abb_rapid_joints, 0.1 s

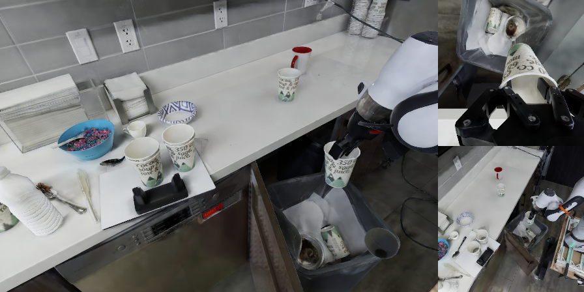R joints 7 -13 -8 -165 -4 167 1, 418 2 39, 25 1 -97, -2 100 0, 52. Camera 160 519 517, 67 -36 -65, -52 -85 -7
MoveAbsJ [7.0,-12.9,-8.0,-164.7,-4.0,167.4,0.9], vmax, fine, tool0;
g_MoveTo 52.1;

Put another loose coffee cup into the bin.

MoveAbsJ [0.7,9.2,0.4,-161.8,2.4,186.5,-2.6], vmax, fine, tool0;
g_MoveTo 52.7;
